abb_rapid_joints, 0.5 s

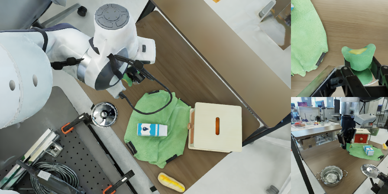R joints 9 27 7 -121 -11 149 14, 559 158 100, 3 -2 -100, -18 98 -3, 38. Camera 454 -92 832, 14 21 -97, 82 -57 0
MoveAbsJ [8.6,27.1,6.9,-121.2,-10.8,149.5,13.9], vmax, fine, tool0;
g_MoveTo 38.5;

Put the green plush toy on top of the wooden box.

MoveAbsJ [-7.1,26.1,8.8,-113.6,-6.6,139.5,-18.0], vmax, fine, tool0;
g_MoveTo 0.2;
